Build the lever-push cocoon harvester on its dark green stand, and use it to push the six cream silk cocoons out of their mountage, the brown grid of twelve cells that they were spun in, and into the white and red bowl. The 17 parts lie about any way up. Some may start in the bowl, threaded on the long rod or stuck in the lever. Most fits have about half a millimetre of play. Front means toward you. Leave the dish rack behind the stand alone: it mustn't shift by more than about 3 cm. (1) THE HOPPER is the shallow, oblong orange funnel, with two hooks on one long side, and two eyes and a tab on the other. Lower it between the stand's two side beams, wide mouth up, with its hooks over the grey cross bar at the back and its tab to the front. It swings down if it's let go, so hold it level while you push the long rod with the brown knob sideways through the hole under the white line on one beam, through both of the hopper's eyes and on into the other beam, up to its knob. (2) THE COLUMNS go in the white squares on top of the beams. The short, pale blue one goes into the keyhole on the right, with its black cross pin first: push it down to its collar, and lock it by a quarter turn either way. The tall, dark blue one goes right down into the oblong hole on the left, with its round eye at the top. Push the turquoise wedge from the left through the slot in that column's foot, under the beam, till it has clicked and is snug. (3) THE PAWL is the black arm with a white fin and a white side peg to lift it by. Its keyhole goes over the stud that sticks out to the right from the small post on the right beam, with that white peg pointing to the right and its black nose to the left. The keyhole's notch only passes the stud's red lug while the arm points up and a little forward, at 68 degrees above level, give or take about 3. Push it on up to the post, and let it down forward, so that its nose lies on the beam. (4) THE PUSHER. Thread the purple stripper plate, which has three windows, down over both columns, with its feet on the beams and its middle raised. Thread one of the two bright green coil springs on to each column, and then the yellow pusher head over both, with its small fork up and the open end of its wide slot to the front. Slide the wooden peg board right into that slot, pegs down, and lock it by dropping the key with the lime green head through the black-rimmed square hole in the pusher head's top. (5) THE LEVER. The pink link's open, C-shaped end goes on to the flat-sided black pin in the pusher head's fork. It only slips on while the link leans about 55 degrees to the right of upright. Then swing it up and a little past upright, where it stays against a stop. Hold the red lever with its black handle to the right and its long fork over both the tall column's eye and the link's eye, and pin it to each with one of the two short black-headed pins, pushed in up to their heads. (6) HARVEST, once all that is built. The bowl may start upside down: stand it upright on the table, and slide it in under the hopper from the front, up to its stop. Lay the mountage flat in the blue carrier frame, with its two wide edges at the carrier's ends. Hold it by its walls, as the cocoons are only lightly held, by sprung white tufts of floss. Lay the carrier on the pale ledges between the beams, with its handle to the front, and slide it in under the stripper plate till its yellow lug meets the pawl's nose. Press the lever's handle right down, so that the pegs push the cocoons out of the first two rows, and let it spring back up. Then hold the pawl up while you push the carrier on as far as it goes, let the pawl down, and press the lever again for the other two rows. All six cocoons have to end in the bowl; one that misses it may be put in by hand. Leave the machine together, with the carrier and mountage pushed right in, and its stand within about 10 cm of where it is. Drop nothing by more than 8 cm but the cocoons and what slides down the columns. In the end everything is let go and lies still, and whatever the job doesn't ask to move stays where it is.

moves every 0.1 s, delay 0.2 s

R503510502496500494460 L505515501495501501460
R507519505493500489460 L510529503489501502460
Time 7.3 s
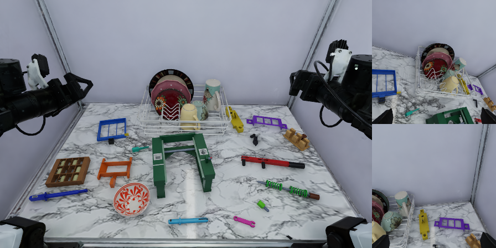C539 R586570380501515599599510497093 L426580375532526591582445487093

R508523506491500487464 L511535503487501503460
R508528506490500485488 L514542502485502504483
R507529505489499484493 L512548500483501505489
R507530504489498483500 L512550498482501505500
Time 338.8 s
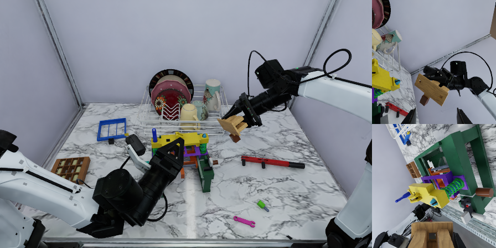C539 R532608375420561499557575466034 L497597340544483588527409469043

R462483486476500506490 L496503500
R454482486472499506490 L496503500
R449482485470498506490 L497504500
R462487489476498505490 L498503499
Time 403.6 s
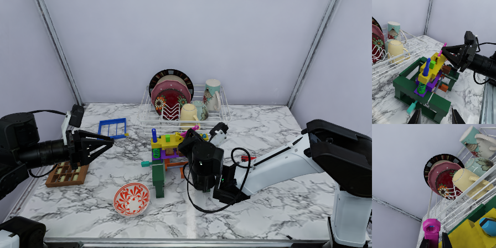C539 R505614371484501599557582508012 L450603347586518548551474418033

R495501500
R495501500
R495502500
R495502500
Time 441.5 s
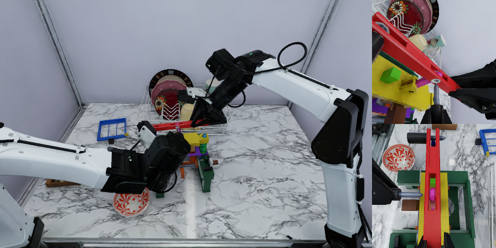C539 R506607370436576491484498599016 L497607358523522595550414508012

L499500502501499502490
L499500502
L499500503
L499500504
L499500504
L499500504
L500501504
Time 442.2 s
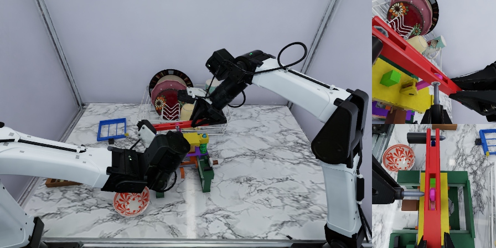C539 R506607370436576491484498599016 L497607359522522595551414508012

L500501504
L500501504
L501501504
L501501504
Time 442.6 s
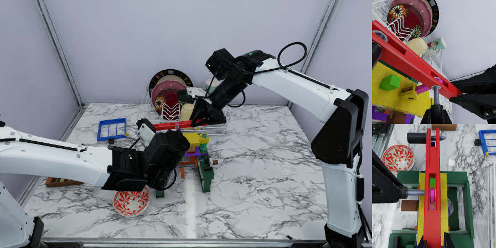C539 R506607370436576491484498599016 L496607361522522595551415508012

L500501505
L500501506
L500501508
L500501509
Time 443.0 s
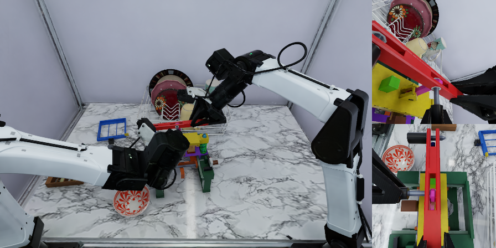C539 R505607371436576492485498599016 L496607361522522595552415508012

R501501498 L500501510
R501501497 L498501512500499499490
R501501498 L497500512500498499490
L495499510501497499490
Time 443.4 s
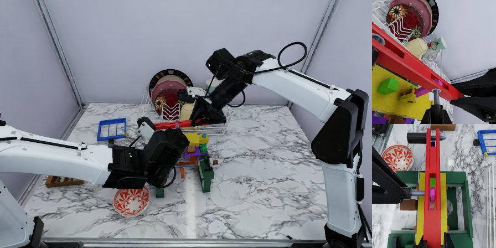C539 R506607371436576492485498599016 L496607362522522595552415508012

L494499508501497500490
L493499508501496500490
L491498508501495500490
L492498507501495501490
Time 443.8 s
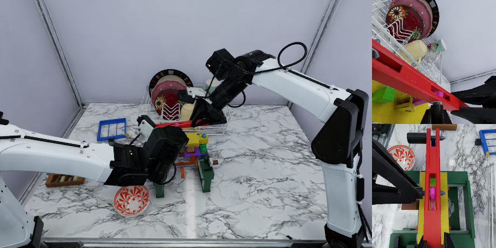C539 R506607370436576491485499599016 L496607365521521595551414508012

L492498506501496501490
L494499506501497501490
L496500507500498501490
L499500504500499501490
L501500501500500500490
L502501500500501501490
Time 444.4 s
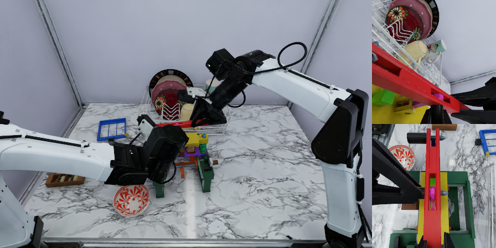C539 R506607370436576491485499599016 L496607365521521595551414508012

hold
hold
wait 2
L501500500500501500522
L501500500500500499522
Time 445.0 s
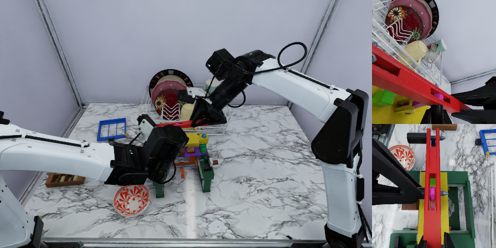C539 R506607370436576491485499599016 L496607365521521595552415508012

L501500500500500499519
hold
hold
hold
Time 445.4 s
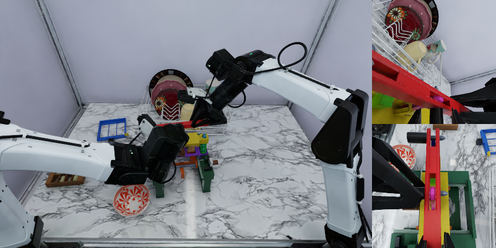C539 R506607370436576490484499599016 L496607366521521595551415507033

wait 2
L499498492
L497496484500501500500
L494494477
L490492471
L482488469
L474487472500497500500
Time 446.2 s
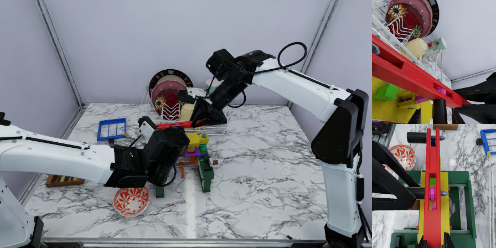C539 R506607370436576490484499599016 L496609361523522595553415507033

L464491477500496500500
L460494482500496501500
L466497488501496501500
L470497493501497501500
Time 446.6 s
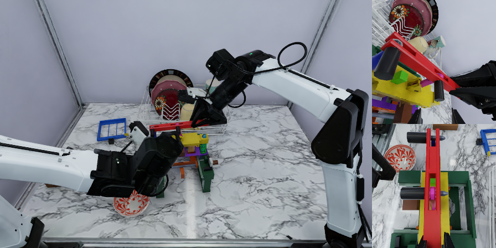C539 R506607370436576490484499599016 L490606354524522595551415507033

L474498496501497501500
L474500497
L475497498
L482496498
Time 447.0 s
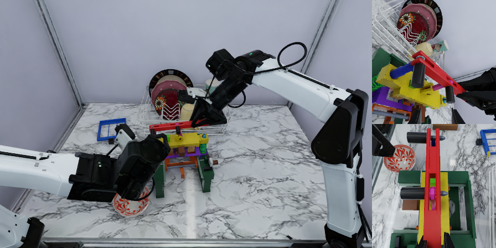C539 R506607370436576490484499599016 L483606352523522595552415508033

L484497499
L485499500
L483501501500498502500
L482499501
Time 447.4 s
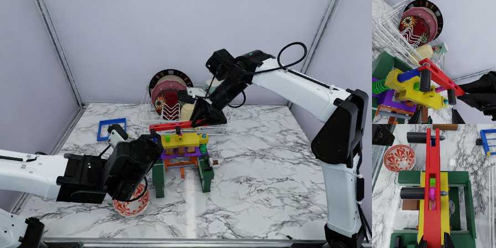C539 R506607370436576491484499599016 L480605352523522595551414507033

L482498502
L485499501
L489500501
L492501500500500503500
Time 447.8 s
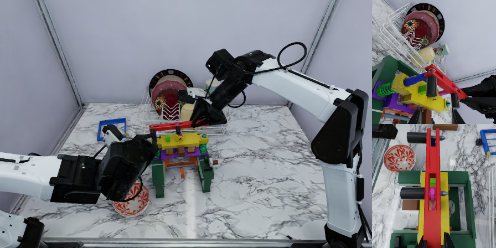C539 R506607370436576491484499599016 L476605352522521595550414508033

L494501500500500503500
L494501500500500503500
L495500500
L495500500
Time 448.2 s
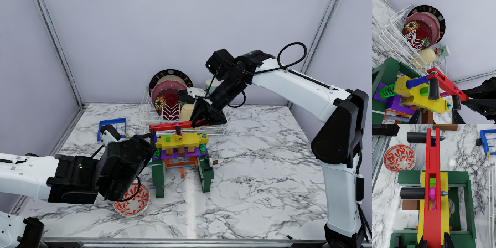C539 R506607370436576491484499599016 L475606352522521595550414508033

L497501500
L498502500
hold
hold
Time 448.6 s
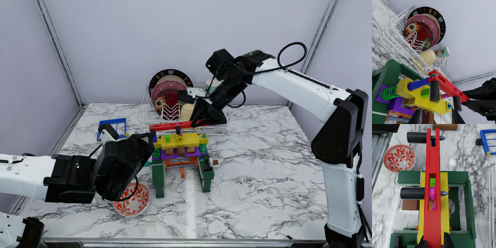C539 R506607370436576491484499599016 L474605352521521595551415508033

hold
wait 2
L503501508
L505502514500501500500
L507503518
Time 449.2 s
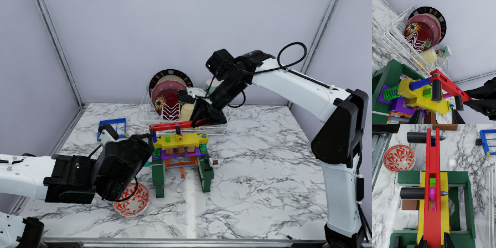C539 R506607370436576491484499599016 L474606353521522595552415508033

L509503512
L511503509
L510501508
L509501510
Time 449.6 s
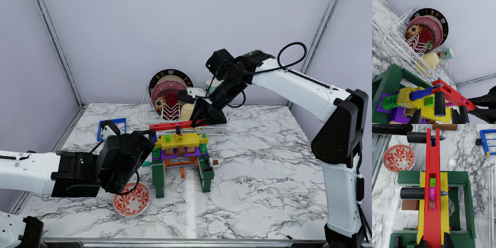C539 R506607370436576491484499599016 L474607357520523595554416509033

L508501510
L509501509
L509500509
L509499509
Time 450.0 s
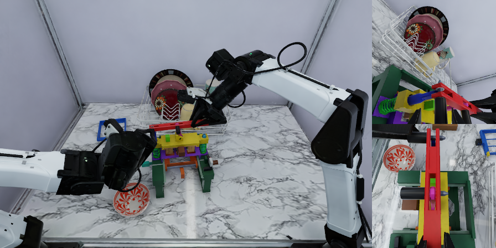C539 R506607370436576491484499599016 L475608360521523595554416509033

L508498507
L507497504
L507495502
L507495501
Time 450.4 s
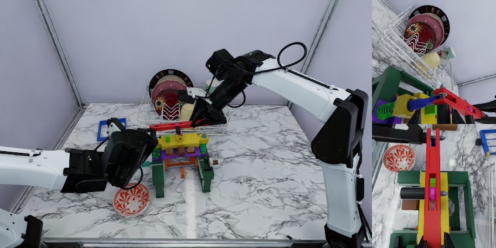C539 R506607370436576491484499599016 L475609362521524595555417509033

L506496501
L506496501
L506496501
L504496501
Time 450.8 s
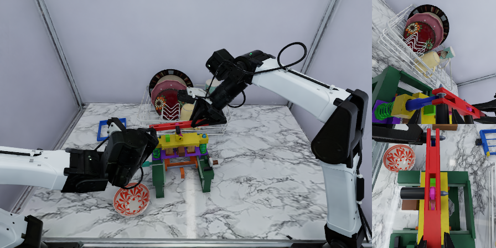C539 R506607370436576491484499599016 L476609362521523595554416508033

L503496501
L502495500
L502496500
L501496500
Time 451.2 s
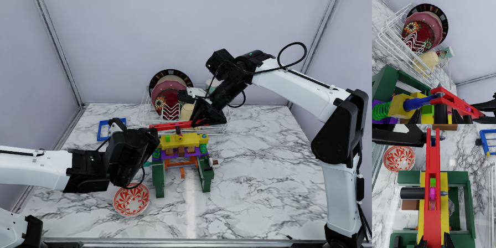C539 R506607370436576491484499599016 L476609362522523595553416508033

L501497500
L501497500
hold
hold
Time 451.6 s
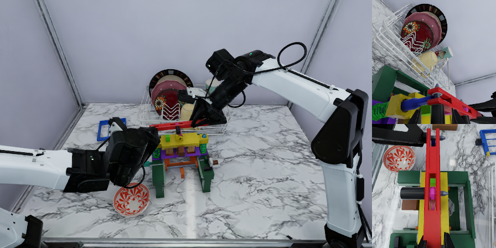C539 R506607370436576491484499599016 L477608362522522595552415508033

hold
hold
hold
L500501500500500501468
L500501500500500501468
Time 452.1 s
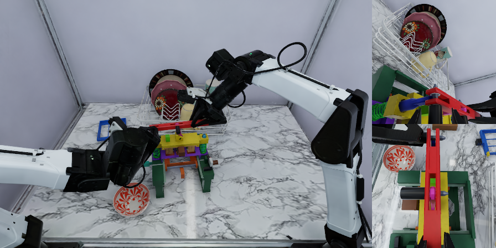C539 R506607370436576491484499599016 L477608362522522595552415508033

L500501500500500501482
L500501500500500501488
L500501500500500501488
L500501500500500500488
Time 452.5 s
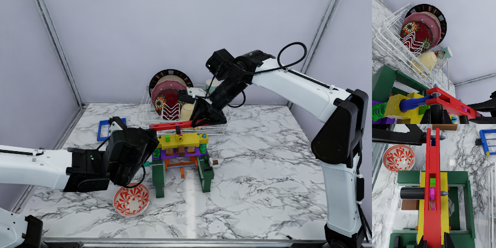C539 R506607370436576491484499599016 L477608362522522595553415507013

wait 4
L501500497
L502500495
L502500493
L501500492
L501500489
L501500488
L501500488499500499490
L501500488
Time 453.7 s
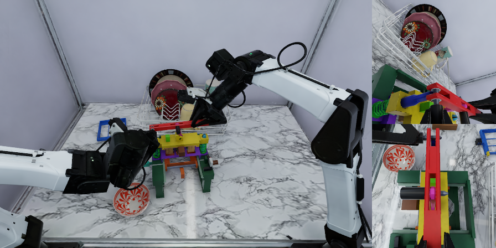C539 R506608370436576491484499599016 L477608361521522595554416507013

L501500487
L501500486
L501500487
L500499488
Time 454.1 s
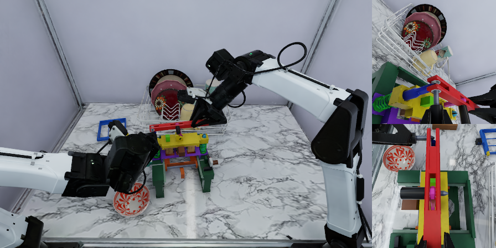C539 R506608370436576491484499599016 L478608358521522595554416507013

L499498492
L497497495
L496496497
L496495498
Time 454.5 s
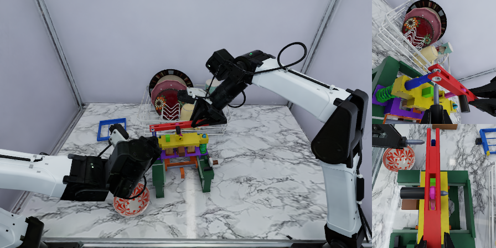C539 R506608370436577491484499599016 L479609355522523595555417507013

L497495498
L497494498
L497495498
L497495498
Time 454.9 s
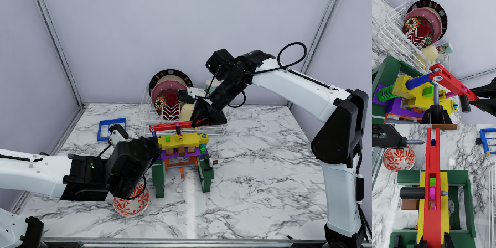C539 R506608370436577491484499599016 L479609355522523595555417508013

L497497500
L498499500
hold
hold
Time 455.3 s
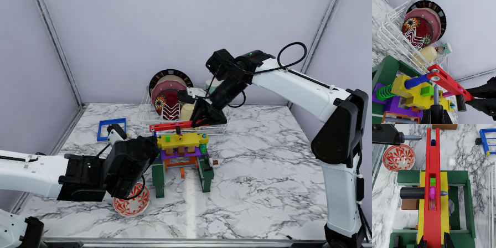C539 R506608370436577491484499599016 L478608355523523595553415508013

hold
hold
hold
R500499499500500498490 L501502502
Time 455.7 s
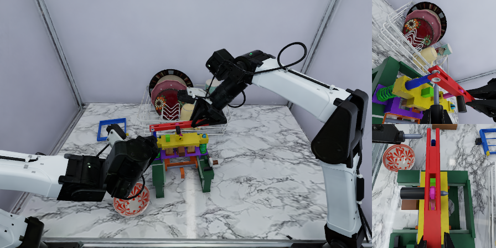C539 R506608370436576491484499599016 L478608355522522595553415508013

R501498500500500496490 L500502503
R501498499500500494490 L501503504
R503498498501501492490 L501504504
R504497497502501491490 L502505504
R505497497503501490490 L503506504
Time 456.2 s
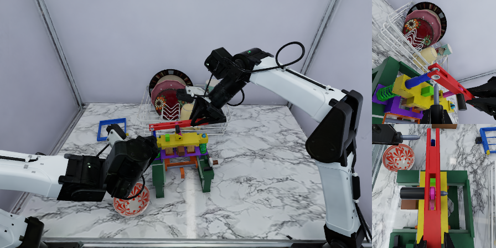C539 R506607371438578490485500599016 L478608355522522595553415508013

R504498497502501492490 L503508504
R505500497501501494490 L503510505
R505501497501500496490 L502510505
R503500498501500497490 L501509504
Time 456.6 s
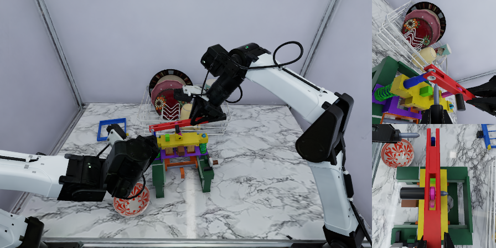C539 R506606371443582492485500599016 L478608355522522595552415508013

R503500498 L501509504
R503500499 L500509504
R502501499 L500509504
R502501499 L500509503499501503490
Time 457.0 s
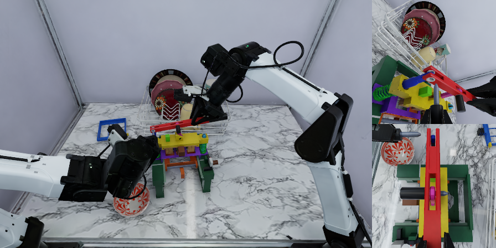C539 R506606370444583492485499599016 L479608355522521595551414507013

R501502500 L500508502499502502490
L500508500499502502490
L500506499
L500503499
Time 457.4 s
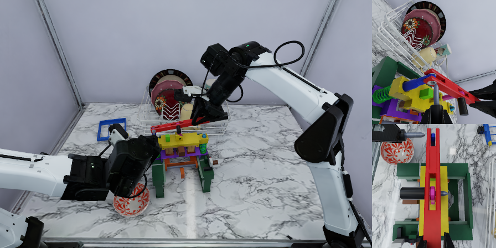C539 R506606370445583493485499599016 L479609356522522595552415507013

hold
hold
hold
L499500501
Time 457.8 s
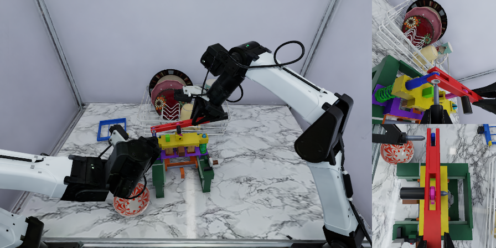C539 R507606370445583493485499599016 L479610356523523595553415507013

hold
L499500503
L499499504
L499499505
L499499505
L500500504
L500500504
L500500504
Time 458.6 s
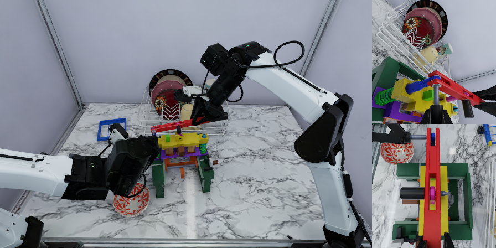C539 R507606370445583493485499599016 L478610357523523595553415508013

L500500505
L500500505
L499500505
L499499506
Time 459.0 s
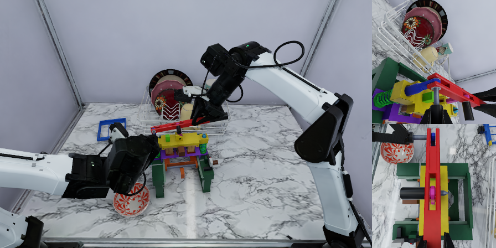C539 R507606370445583493485499599016 L478610359523523595553416507013

L499499507
L499499508
L499499508
L498498508
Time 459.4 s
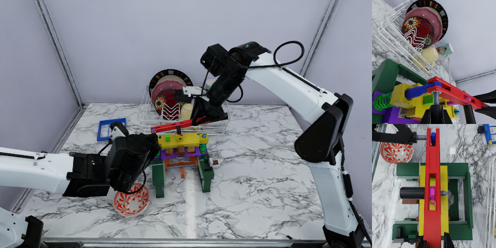C539 R507606371445583493485499599016 L478610360523523594553416508013

L497498508501498500490
L496497507501497499490
L494497507502496499490
L493497507502496500490
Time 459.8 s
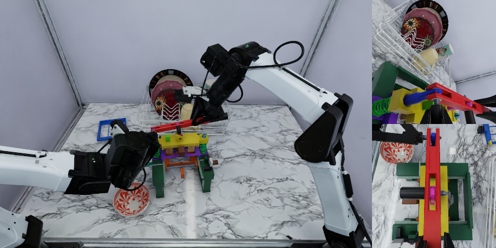C539 R506606371445583493485499599016 L478610362523523594553415508013

L492496507502495500490
L492496506502495500490
L492496505501495500490
L494497506501496500490
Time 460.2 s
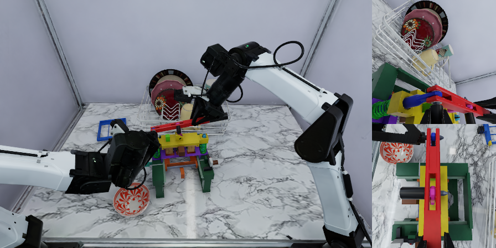C539 R506606371445583493485499599016 L478610362523523595553415507013

L496498507501498500490
L499498504500499500490
L501499501500500500490
hold
hold
